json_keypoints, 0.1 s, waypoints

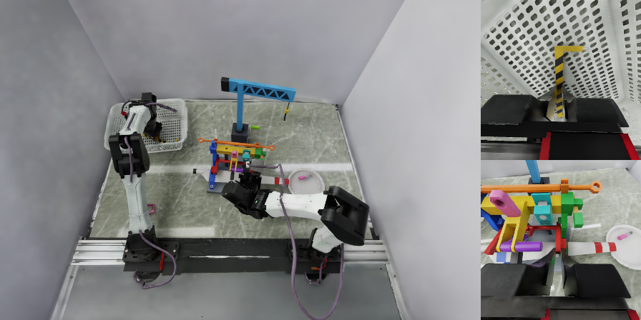R 264 -64 116, 93 -12 -34, -13 -99 -1, 12. L 512 381 24, 17 34 -93, 92 -38 3, 13. Camera -150 -2 952, 50 -2 -86, 0 -100 2
{"right": {"points": [152.2, -49.0, 156.8, 266.3, -47.9, 116.4, 262.1, -79.3, 115.9]}, "left": {"points": [491.6, 340.2, 135.4, 527.1, 374.4, 24.8, 496.3, 387.0, 23.8]}}

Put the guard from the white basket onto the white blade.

{"right": {"points": [150.0, -46.4, 147.6, 266.5, -49.1, 116.6, 263.0, -74.0, 115.7]}, "left": {"points": [494.0, 341.8, 136.4, 523.8, 377.0, 25.2, 505.2, 384.3, 24.4]}}
